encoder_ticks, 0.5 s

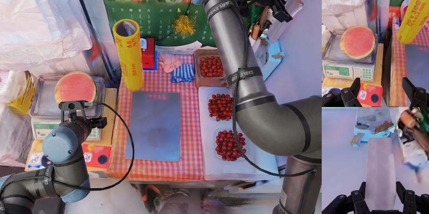R joints -76 -127 -39 -124 36 -65, 744 -472 575, 1 -82 -57, 100 1 0, 65. L joints -78 -64 -144 -28 87 5, 413 240 363, 57 5 -82, 9 -100 0, 84. Camera 93 -6 1147, 43 -3 -90, 0 -100 3
1187,598,1601,633,2461,1310,65,1155,1318,405,1730,3040,2106,84

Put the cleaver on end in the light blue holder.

1171,592,1587,672,2454,1285,24,1155,1318,405,1730,3040,2106,85
